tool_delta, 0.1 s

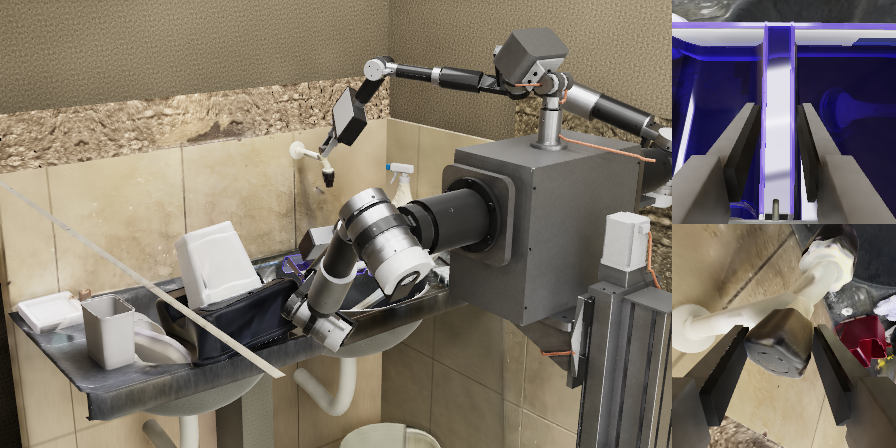R -28 499 2230, -53 80 28, 9 38 -92, 31. L -44 751 2010, -32 72 61, 89 1 46, 19. Camera 839, 0 30 95, 100 0 0

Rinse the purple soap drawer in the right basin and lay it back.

R499501500505505530493 L453493463506499492494
